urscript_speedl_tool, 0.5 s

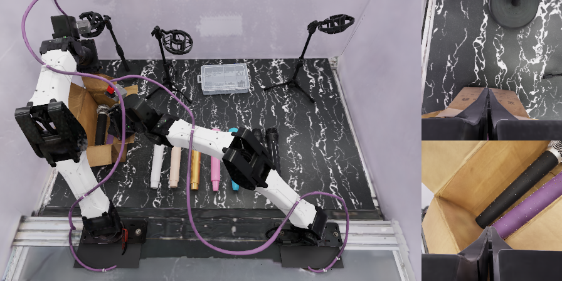R -340 685 430, -88 34 33, 45 43 78, 0. L -418 640 658, -11 73 67, 99 0 16, 0. Camera 834, -1 87 49, 100 2 0

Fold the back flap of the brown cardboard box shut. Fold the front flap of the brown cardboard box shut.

speedl(in_tool([0.002, -0.002, -0.001, -0.01, -0.01, 0.00]), a=5) # right
rq_move(255) # right
speedl(in_tool([-0.078, -0.012, -0.061, 0.04, 0.00, -0.04]), a=5) # left
rq_move(255) # left
